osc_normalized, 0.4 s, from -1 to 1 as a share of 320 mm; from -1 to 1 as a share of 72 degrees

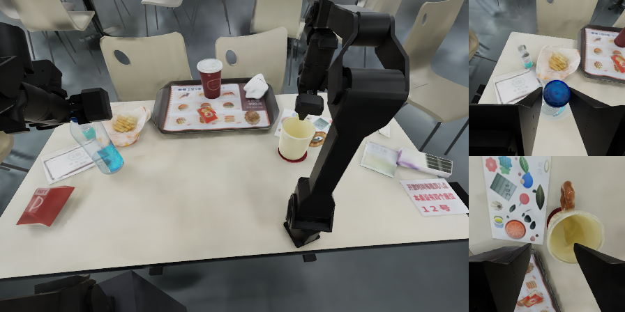R 259 -367 138, 1 0 -100, -82 57 0, 55. L 366 173 206, 65 -10 -75, -16 -99 0, 29. Camera -126 -2 547, 58 -24 -78, -38 -92 0

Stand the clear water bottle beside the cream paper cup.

[0.000, 0.000, 0.000, 0.000, 0.000, 0.000, -0.30, -0.001, -0.001, 0.026, 0.000, 0.000, 0.000, 0.67]
